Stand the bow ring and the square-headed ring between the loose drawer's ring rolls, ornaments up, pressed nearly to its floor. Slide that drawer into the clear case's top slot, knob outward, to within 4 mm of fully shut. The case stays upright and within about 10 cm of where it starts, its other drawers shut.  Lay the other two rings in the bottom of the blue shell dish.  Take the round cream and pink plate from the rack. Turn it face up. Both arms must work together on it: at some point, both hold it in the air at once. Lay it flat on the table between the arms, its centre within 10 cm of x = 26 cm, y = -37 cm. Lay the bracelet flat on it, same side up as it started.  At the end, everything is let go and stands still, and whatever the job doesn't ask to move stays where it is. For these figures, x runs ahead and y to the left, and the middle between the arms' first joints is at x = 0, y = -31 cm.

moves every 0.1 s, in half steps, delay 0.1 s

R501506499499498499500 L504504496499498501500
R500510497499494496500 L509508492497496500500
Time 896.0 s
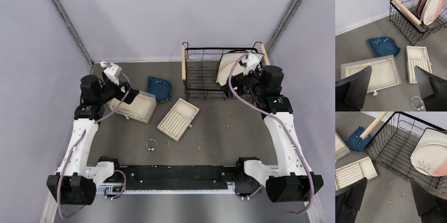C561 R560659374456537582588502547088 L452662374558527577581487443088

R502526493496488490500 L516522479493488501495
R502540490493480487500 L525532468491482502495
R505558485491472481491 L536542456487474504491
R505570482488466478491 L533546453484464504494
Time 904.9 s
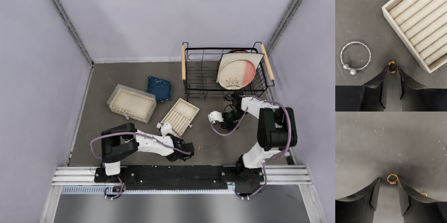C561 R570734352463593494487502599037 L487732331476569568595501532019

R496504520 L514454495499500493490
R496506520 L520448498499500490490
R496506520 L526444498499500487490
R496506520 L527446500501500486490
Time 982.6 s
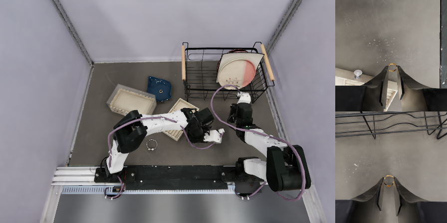C561 R580721369512556582599503483020 L527722332539592489475499403019

R516534417470540506504 L471430554497474476500
R516528423473540506500 L470440550495476477500
R513524428476538503500 L467438558497472479500
R514524435477536502500 L468436562498470477500
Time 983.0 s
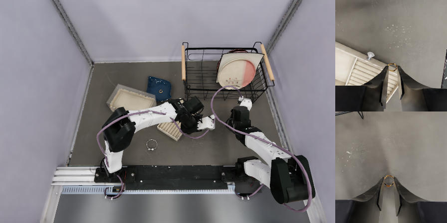C561 R580724359521566573595503470020 L521716342546589495489500401019

R514520444480532502500 L472440556499474479500
R515520454484528501500 L469442561501472480500
R514520462489524500500 L469444564502470482500
R512518472492518497500 L474450557503472483500
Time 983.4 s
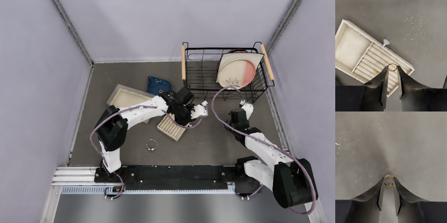C561 R580726352527572564591503459020 L514711352551586502505500400019

R511520479493514495500 L471450563503470483500
R512526483493510495500 L469448570505468485500
R512528483493508495500 L472452564506470486500
R510530485495508494500 L469452572508468488500
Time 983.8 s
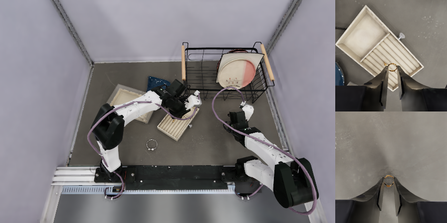C561 R580727351529573562590503456020 L508710361552585510521498402019

R510532485496508496500 L470448579509464489500
R510530485496508496500 L477448573512468489500
R512528486496506496500 L473450585512464492500
R510524488497506494500 L470460588510462493500
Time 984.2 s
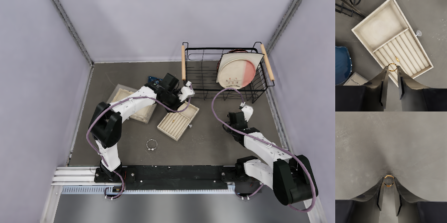C561 R580729351529573562589502455020 L502708370551584518537497407019

R510522488497506494500 L476464580509468495500
R510522485496506496500 L468478584506464497500
R510520485496506496500 L464488585504460502500
R510520485496506496500 L470488571504466502500
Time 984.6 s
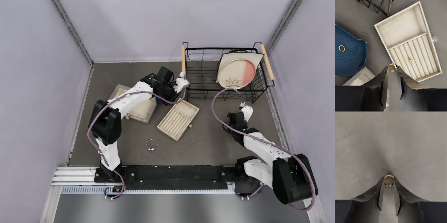C561 R580730351529573562589503455020 L496706381547584528554498416019

R510518485496506496500 L460490575503462503500
R506510492497504497500 L456494576501460504500
R503502497 L463490567501466501500
L455500569498464504500
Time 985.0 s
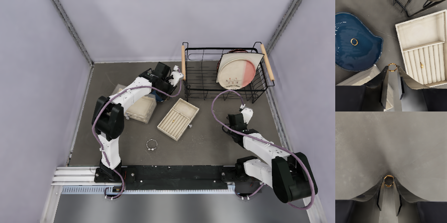C561 R581732349532574560588500453020 L491708391540585535568499427019

L449508566495462507500
L460500556497468506500
L454510559495464507500
L448516556494462508500
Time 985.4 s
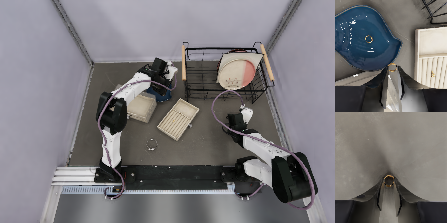C561 R582732349532573560588500452020 L485712398532587537578498437019

L458508552495468507500
L454520553493466507500
L454526553491466508500
L466516543493474507500
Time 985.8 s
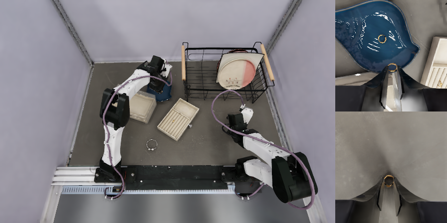C561 R582732349532573560588500452020 L480717405524590537586498450019

L470524541494476505500
L476524533494482505500
L482518536497484506500
L486518535498488504500
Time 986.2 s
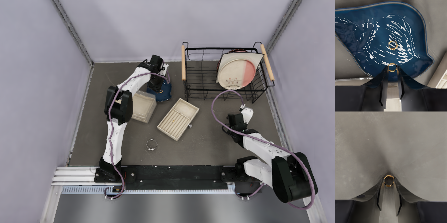C561 R582732349532573560588500452020 L476723411518592535591498459019

L488514528501490504500
L491508525503492503500
L493502525504494502500
L495494527504496502500
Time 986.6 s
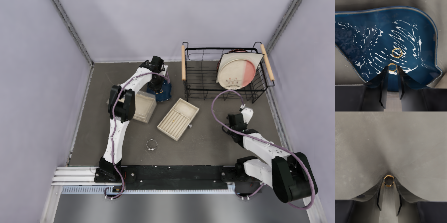C561 R582732349532573560588500452020 L476729413515593533593498462019

L493494525506496500500
L493494522506496500500
L494498520504496502500
L494498520504498502500
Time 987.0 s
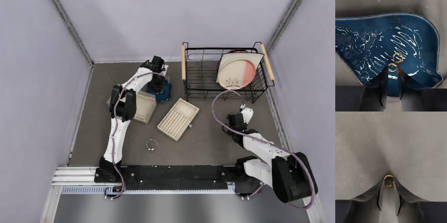C561 R582732349532573560588500452020 L476730415515593533593498463019

L495498521506498500500
L494492520507498502500
L494486520508498500500
L494484520508498500500
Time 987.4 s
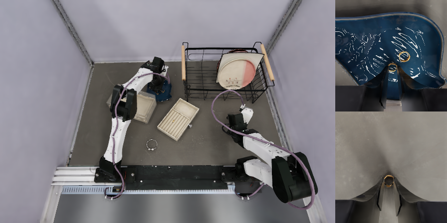C561 R582732349532573560588500452020 L476732415515594532593498463019

L494484520508498500500
L494484520507498502500
L492484518507498502500
L494484517507498502500
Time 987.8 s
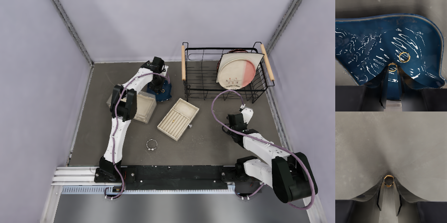C561 R582732349532573560588500452020 L476732415514593533593499463019

L495488513
L498490510
L501492507
L503494506
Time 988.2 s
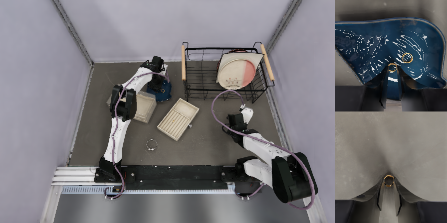C561 R581732349532573560588500453020 L475731417513593535593500464019

hold
hold
hold
hold
R500500500500500500518 L501500499499500499514
